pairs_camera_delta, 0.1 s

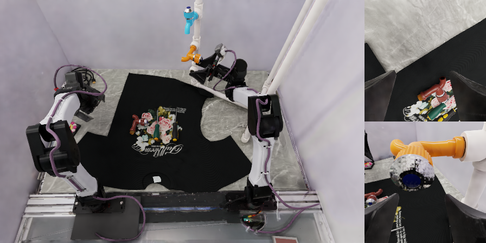R 60 -240 988, -91 -41 8, 38 -75 55, 73. L -389 -59 991, -18 5 98, 50 -85 13, 86. Camera 945, 3 -53 -85

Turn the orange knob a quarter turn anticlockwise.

R: position x=+0 y=+0 z=+0 rotation rx=-0.1 ry=+0.0 rz=+0.0 grip=+1 | L: position x=+42 y=-15 z=+14 rotation rx=+3.8 ry=+9.1 rz=-0.3 grip=-4
